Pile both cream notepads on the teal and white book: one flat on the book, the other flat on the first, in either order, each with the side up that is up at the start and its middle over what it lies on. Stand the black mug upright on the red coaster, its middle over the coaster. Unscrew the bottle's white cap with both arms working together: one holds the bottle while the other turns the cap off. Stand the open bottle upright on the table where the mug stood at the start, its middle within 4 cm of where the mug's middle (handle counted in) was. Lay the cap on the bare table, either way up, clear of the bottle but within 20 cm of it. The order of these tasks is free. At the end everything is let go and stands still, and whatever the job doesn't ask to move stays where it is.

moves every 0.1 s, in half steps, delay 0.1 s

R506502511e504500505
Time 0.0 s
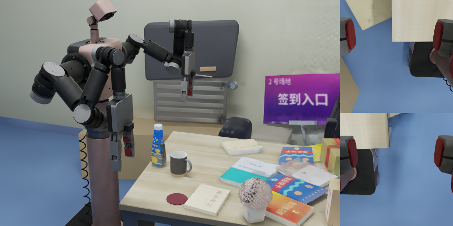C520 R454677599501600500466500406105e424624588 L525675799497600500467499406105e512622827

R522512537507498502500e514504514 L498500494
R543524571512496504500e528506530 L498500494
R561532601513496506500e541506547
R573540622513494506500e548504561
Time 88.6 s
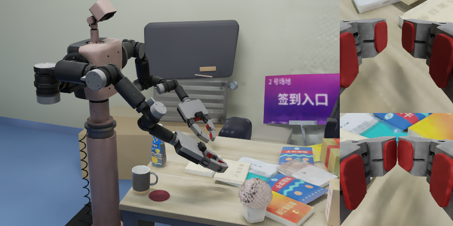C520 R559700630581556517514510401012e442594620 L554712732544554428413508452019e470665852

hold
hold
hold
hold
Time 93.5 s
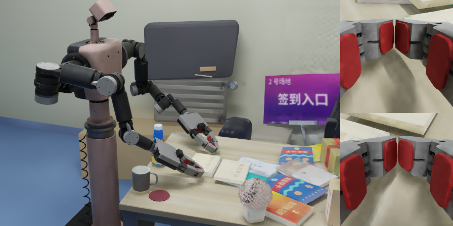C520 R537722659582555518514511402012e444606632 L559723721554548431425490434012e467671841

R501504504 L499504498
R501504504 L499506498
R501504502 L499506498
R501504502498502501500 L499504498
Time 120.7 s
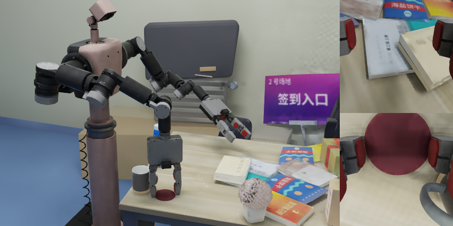C520 R495728626501600500401501487086e442598614 L588697704555547431426490434106e498652826

hold
hold
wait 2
R508500499500508500500
R514500497500514500500
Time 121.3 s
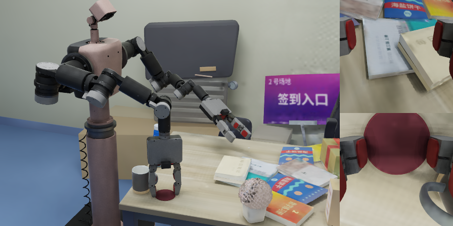C520 R495728626501600500401501489081e442598614 L588697704555547431426490434106e498652826

R515500499500514500500
R512500498500514500500
R510500498500512500500
R510500498500510500500
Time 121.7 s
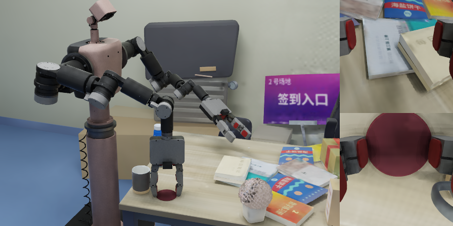C520 R497728625500600499400500499081e443600616 L588697704555547431426490434106e498652826

R510500498500510500500
R506500500500506500500
R506500500500506500500
R508500499500508500500
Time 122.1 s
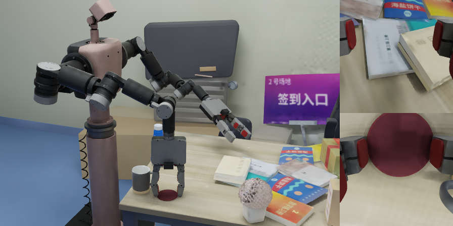C520 R499728624500600499400500505081e444602618 L588697704555547431426490434106e498652826

R508500499502506499500
R506500500502506499500
R506500498500506500500
R504500499500506500500
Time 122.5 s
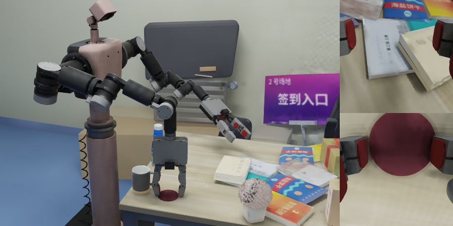C520 R501728624500600500400500510081e444604619 L588697704555547431426490434106e498652826

R504500500
R504500500500504500500
R504500499500506500500
R504500499500508500500
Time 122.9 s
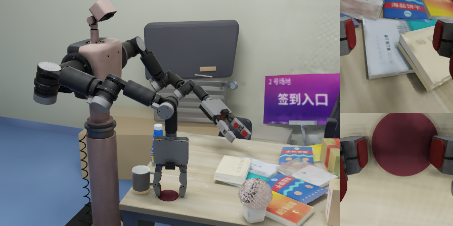C520 R501728624500600500401500513081e445605620 L588697704555547431426490434106e498652826

R504500499500508500500
R504500499500508500500
R504500499500508500500
R506500498500508500500
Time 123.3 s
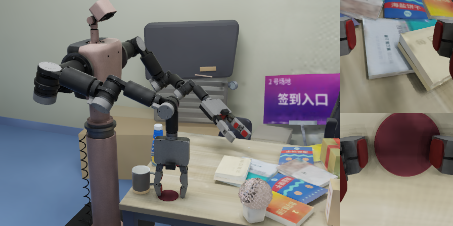C520 R502728623500600500402500519081e445606621 L588697704555547431426490434106e498652826

R506500498500508500500
hold
hold
hold
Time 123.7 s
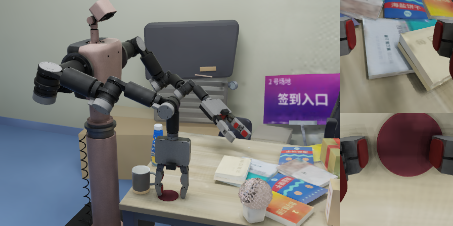C520 R503728623500600500403500523081e445607622 L588697704555547431426490434106e498652826

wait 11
R501500497499500498500
R504500494498500494500e495478476
R508496493
R508496493500500496500
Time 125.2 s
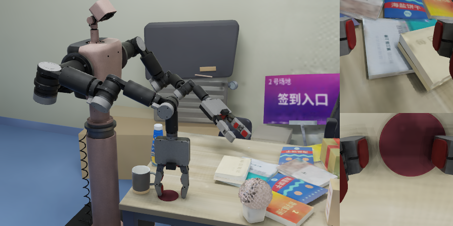C520 R504728622503600499403503524082e445605620 L588697704555547431426490434106e498652826

R508498493e496488484
R505498492499502498500
R507500495499500496500
R504498494
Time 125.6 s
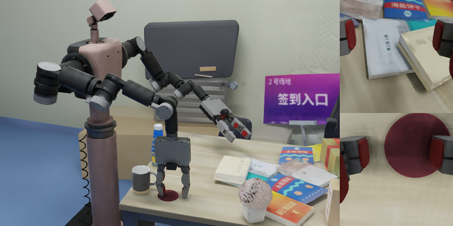C520 R505728621505600499403505524080e444603618 L588697704555547431426490434106e498652826

R502498495
R503500497499500498500
R505500496
R504498494499500498500
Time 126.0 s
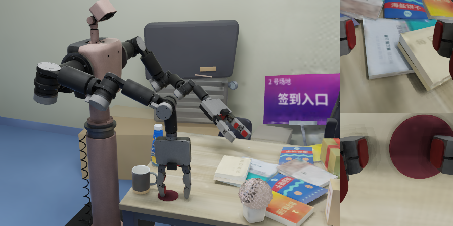C520 R507727621507600499403507524082e444602617 L588697704555547431426490434106e498652826

R504498494
R503498497499498498500
R503500497
R502500495499500498500
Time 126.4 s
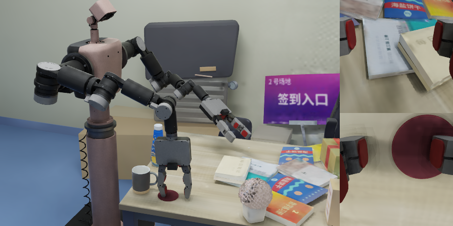C520 R508727620508600499403508524083e443602616 L588697704555547431426490434106e498652826

hold
R501500497
R503500497499498498500
R503500497
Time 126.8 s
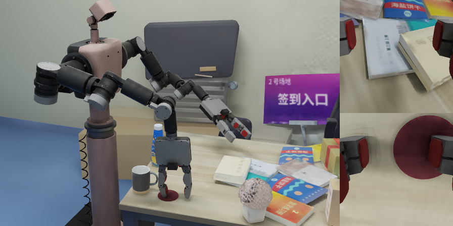C520 R508727620509600499404509525082e443601615 L588697704555547431426490434106e498652826

R500498496
R502498495
R505500496499500498500
hold
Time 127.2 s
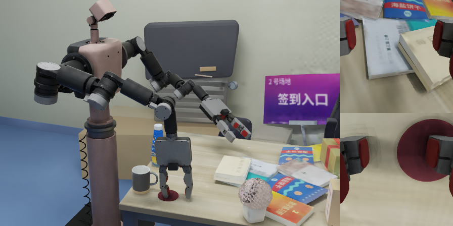C520 R509727619510599498404511524080e443601615 L588697704555547431426490434106e498652826

hold
hold
hold
hold
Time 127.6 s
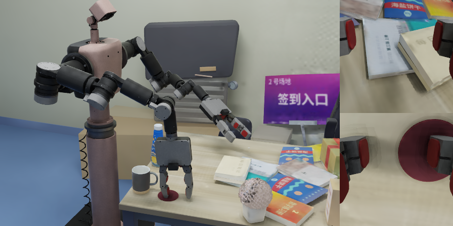C520 R509727619511599498404511524081e443601615 L588697704555547431426490434106e498652826

hold
R500498500
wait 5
R500492500500500500528
R500486500500500500528
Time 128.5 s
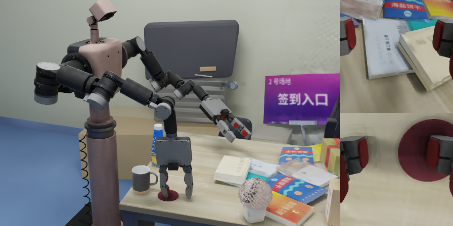C520 R509726619511599498404511524090e443600614 L588697704555547431426490434106e498652826

R492492503501498502508
R486498507501496504500
R484502508501496504500
R486502507501496504500
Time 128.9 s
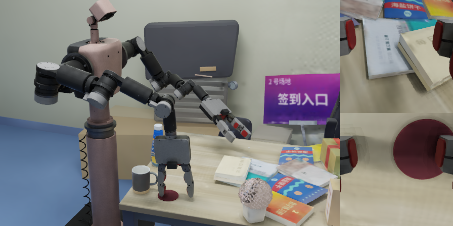C520 R507725620509600499403509523106e443599614 L588697704555547431426490434106e498652826

R488500507
R491500505499498503500
R492500503
R493502505501498502500
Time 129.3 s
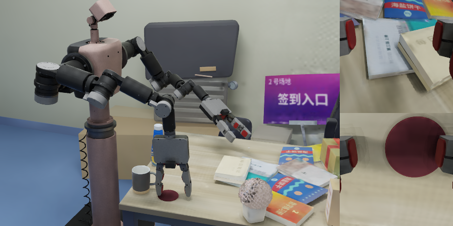C520 R505725621507600499402507521106e442599614 L588697704555547431426490434106e498652826

R491502505501498504500
R493502505
R495500504
R494500502501498502500
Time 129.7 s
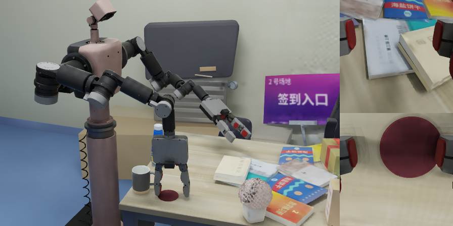C520 R503726622505600499402505520106e443599615 L588697704555547431426490434106e498652826

R494500502
R494500502501498502500
R494500502
R497502503
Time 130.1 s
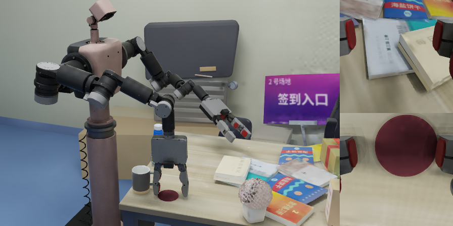C520 R501726622504600500402504518106e443599615 L588697704555547431426490434106e498652826

R497502503
R496500501501498502500
R496500501
hold
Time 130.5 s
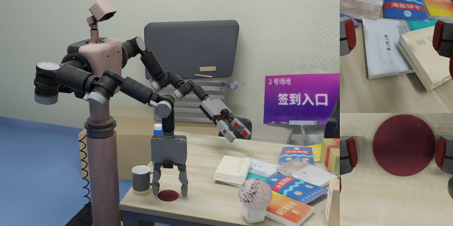C520 R501726622503600500402503518106e443599615 L588697704555547431426490434106e498652826

R500502500
R500504500
R500504500
R500504500
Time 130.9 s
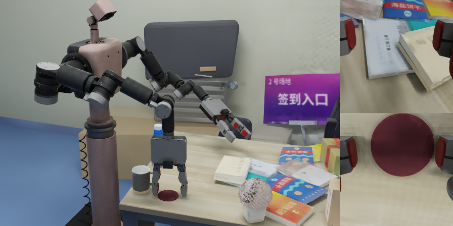C520 R500727623503600500402503517106e443600615 L588697704555547431426490434106e498652826

R501504502
R500504500
hold
hold
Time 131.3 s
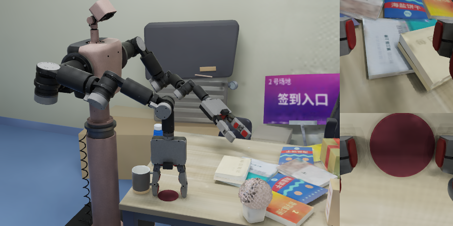C520 R500728623503600500402502517106e443600615 L588697704555547431426490434106e498652826

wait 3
R501504502
R503508501
R503508501
R501506502
R500504500
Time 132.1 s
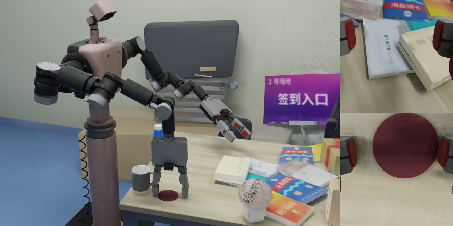C520 R501728623503600500402503517106e443601615 L588697704555547431426490434106e498652826

R493512498
R504502499
R500518494e504520511
R510504498499500498500
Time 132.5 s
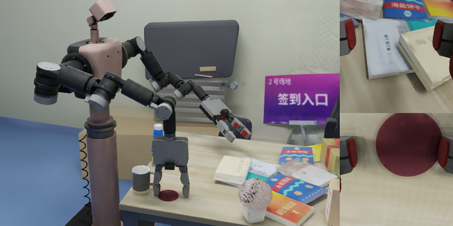C520 R503727623504600501402504518106e443602616 L588697704555547431426490434106e498652826

R504522488e504524511
R513508478e503514508
R491532488499502503500e504524505
R505508496
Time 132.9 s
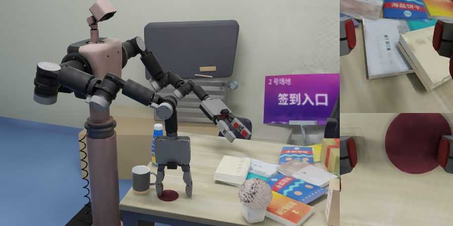C520 R506726624506600501402506518106e444603617 L588697704555547431426490434106e498652826

R490532474494500502500e501524504
R496516489e500510500
R500508496
R483538470495498504500e503526501
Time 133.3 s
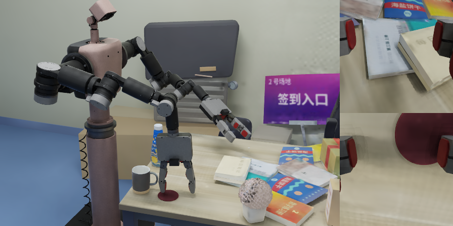C520 R508726624508600501402507519106e444601618 L588697704555547431426490434106e498652826

R494518485e500512500
R497510491
R500500500500500500500
R500500500500500500500
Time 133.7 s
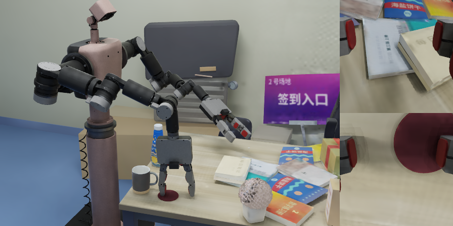C520 R510726624509600501402508519106e444603618 L588697704555547431426490434106e498652826

R480522499
R486508503
R469518497
R482506502e495490487
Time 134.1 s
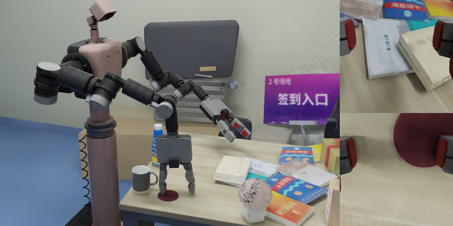C520 R509726626509600502402509517106e444602617 L588697704555547431426490434106e498652826

R467518491e493492481
R494502496
R469520486e495498487
R490506497
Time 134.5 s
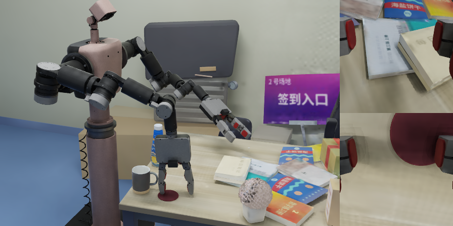C520 R508727626509600502402508518106e443601616 L588697704555547431426490434106e498652826

R491504488
hold
hold
hold
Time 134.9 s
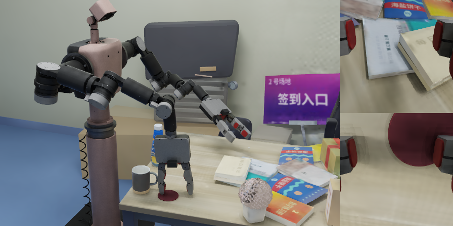C520 R507727626509600502402508518106e443600616 L588697704555547431426490434106e498652826

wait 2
R500494496500498500474
R502486493500498500474
R494488489498500501500
R485496488497500503500
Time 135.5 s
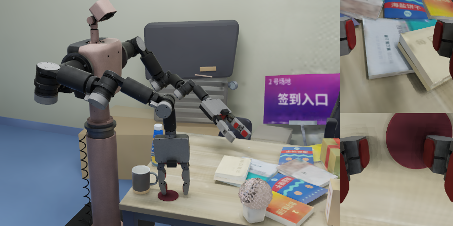C520 R506726625508600501402507517077e443600615 L588697704555547431426490434106e498652826

R483498489497500503505
R486498492
R486500497
R487500499
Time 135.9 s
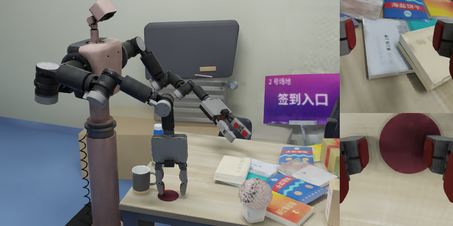C520 R503725623506600500402506516079e442597614 L588697704555547431426490434106e498652826

R487500500
R487502500
R487502500
R490500502
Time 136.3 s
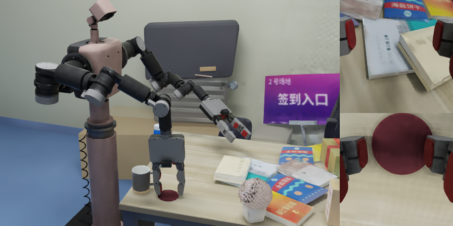C520 R500725623506600500402506516080e441595612 L588697704555547431426490434106e498652826

R492500501
R492500501
R492500501
R493502498
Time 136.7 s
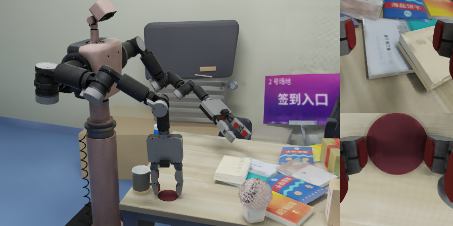C520 R498726623506600500402506516081e440594610 L588697704555547431426490434106e498652826

R496500500
R494500500
R496500500
R496500501
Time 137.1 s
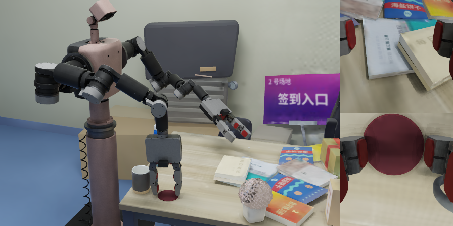C520 R497726623506600500402506516082e440593610 L588697704555547431426490434106e498652826

R496500501
R496502501
R496500501
R496500501
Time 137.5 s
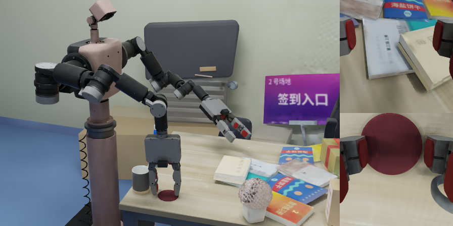C520 R496726624506600500402506516082e439593609 L588697704555547431426490434106e498652826

R496500501
R496500501
R496500501
R494500502
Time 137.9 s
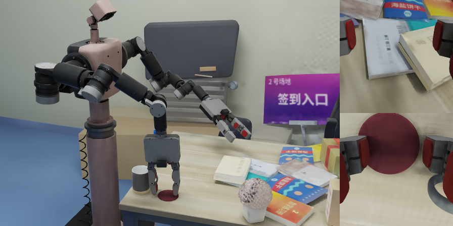C520 R495726624506600500402506516080e439592609 L588697704555547431426490434106e498652826

R496500501
hold
hold
hold
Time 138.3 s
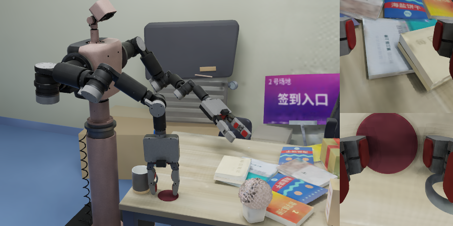C520 R494726624506600500402506516078e439592609 L588697704555547431426490434106e498652826

hold
hold
hold
hold
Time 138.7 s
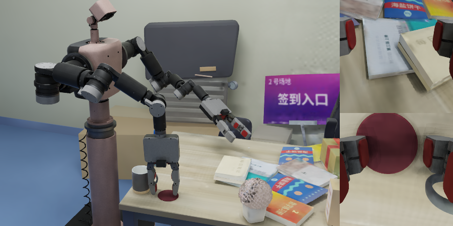C520 R494726624506600500402506517078e439592609 L588697704555547431426490434106e498652826

hold
hold
hold
hold
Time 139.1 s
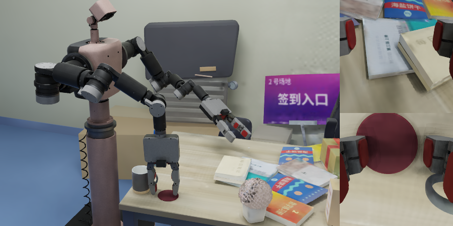C520 R494726624506600500402506517079e439592609 L588697704555547431426490434106e498652826

hold
hold
hold
hold
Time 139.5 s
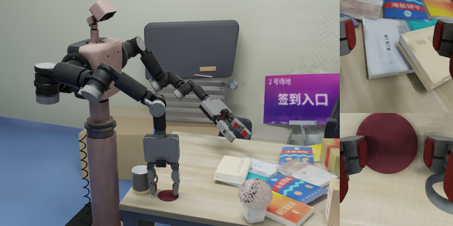C520 R494726624506600500402506517080e439592609 L588697704555547431426490434106e498652826

hold
hold
hold
hold
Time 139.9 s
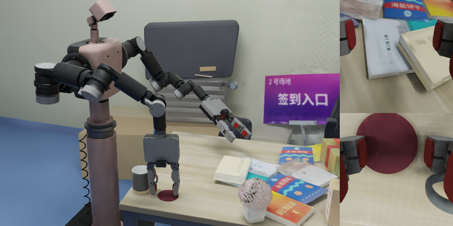C520 R494726624506600500402506517080e439592609 L588697704555547431426490434106e498652826

hold
hold
hold
hold
